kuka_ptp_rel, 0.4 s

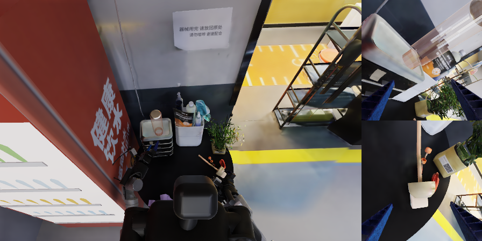R joints 20 -37 17 -126 2 38 -108, 341 -269 93, 78 11 -62, 56 -56 61, 103. L joints 1 11 12 -125 58 37 74, 482 197 331, 94 -34 -2, -18 -54 82, 103. Camera -89 24 1432, 56 0 -83, -1 -100 0

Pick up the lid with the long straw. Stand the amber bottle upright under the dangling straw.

R: PTP_REL {A1 -0.96, A2 -1.03, A3 0.49, A4 1.36, A5 -0.08, A6 -0.83, A7 -0.68}
L: PTP_REL {A1 -2.13, A2 0.97, A3 -0.60, A4 5.77, A5 17.73, A6 -6.57, A7 -12.08}
